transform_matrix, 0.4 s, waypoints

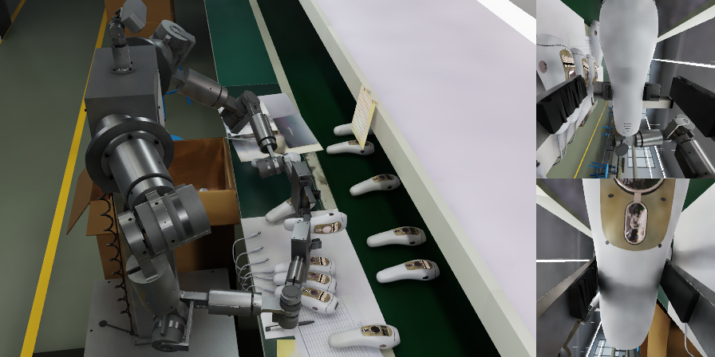R 432 -128 166, 33 94 1, 3 0 -100, 51. L 460 -61 167, 8 -100 -1, -1 -1 100, 79. Camera 103 -1553 1337, 12 82 -56, 99 -14 0
right matrix: 0.942 0.032 0.334 0.432 -0.334 -0.004 0.943 -0.128 0.031 -0.999 0.007 0.166; gripper: 0.051
left matrix: 0.996 -0.005 0.084 0.460 0.084 -0.007 -0.996 -0.061 0.006 1.000 -0.006 0.167; gripper: 0.079

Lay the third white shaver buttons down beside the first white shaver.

right matrix: 0.942 0.033 0.334 0.432 -0.334 -0.004 0.943 -0.128 0.033 -0.999 0.007 0.166; gripper: 0.009
left matrix: 0.996 -0.008 0.084 0.462 0.084 -0.005 -0.996 -0.068 0.008 1.000 -0.005 0.166
